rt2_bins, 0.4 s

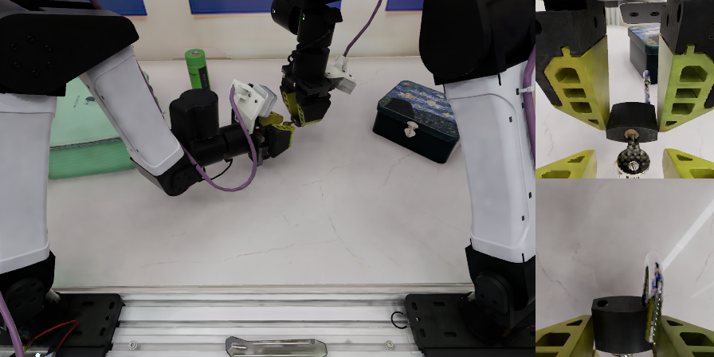R 356 -72 96, -8 11 -99, -88 -48 2, 31. L 338 -40 91, 54 -83 -14, -84 -55 -1, 34. Camera -150 -21 477, 67 2 -74, 1 -100 -3

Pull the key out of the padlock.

0 128 128 128 128 128 128 255 127 127 128 127 129 126 163
